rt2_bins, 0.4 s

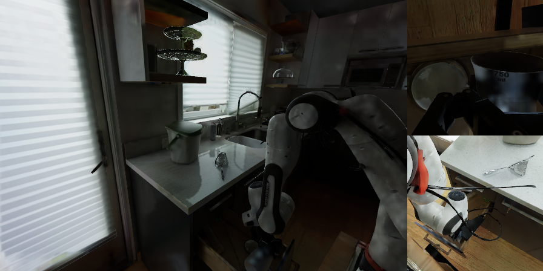R 328 11 -262, -22 -11 -97, -97 -5 23, 69. Camera 56 608 466, 76 -58 -28, -60 -80 2

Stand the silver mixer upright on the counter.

0 129 128 128 128 128 127 172
